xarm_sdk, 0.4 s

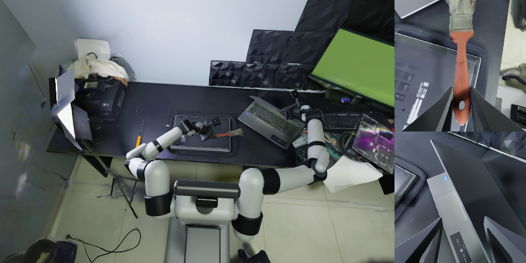R 578 -435 242, 58 36 -73, 50 -86 -2, 56. L 453 -52 132, 11 -68 -73, -96 -26 10, 22. Camera -170 23 1191, 52 2 -85, 6 -100 1
right.set_servo_cartesian([578.4, -435.0, 241.9, -178.3, -43.1, 29.0])
right.set_gripper_position(526)
left.set_servo_cartesian([453.4, -51.9, 132.3, 172.3, -42.9, -69.7])
left.set_gripper_position(207)

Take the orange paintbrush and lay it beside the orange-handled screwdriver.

right.set_servo_cartesian([592.0, -478.9, 233.9, -176.5, -45.4, 9.8])
right.set_gripper_position(538)
left.set_gripper_position(0)
